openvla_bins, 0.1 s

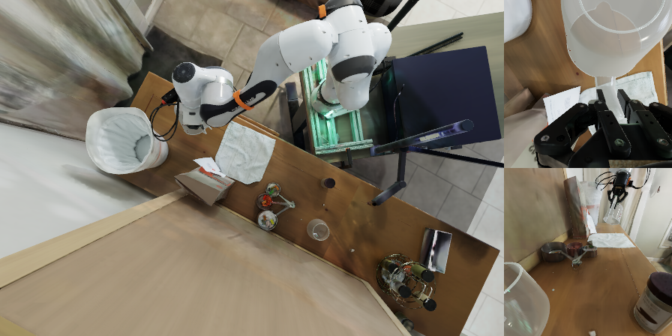R -187 -172 1207, 4 30 95, 72 -66 18, 23. Camera 1368, 0 -4 -100

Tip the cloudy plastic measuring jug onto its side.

127 128 124 117 136 131 0
